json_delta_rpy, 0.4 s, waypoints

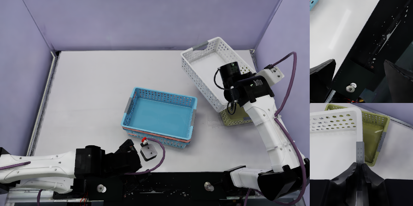R 279 -337 286, 49 -66 -57, -86 -47 -18, 8. L 45 76 142, 28 -49 -82, -85 -52 2, 85. Camera -156 8 963, 51 -1 -86, -2 -100 1

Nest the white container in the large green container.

{"right": {"position": {"x": 7.1, "y": -91.6, "z": -85.4}, "rotation": {"roll": -0.6, "pitch": 2.0, "yaw": -19.9}, "grip": 0.00}, "left": {"position": {"x": 0.0, "y": 0.0, "z": -0.1}, "rotation": {"roll": 0.1, "pitch": 0.0, "yaw": 0.0}}}
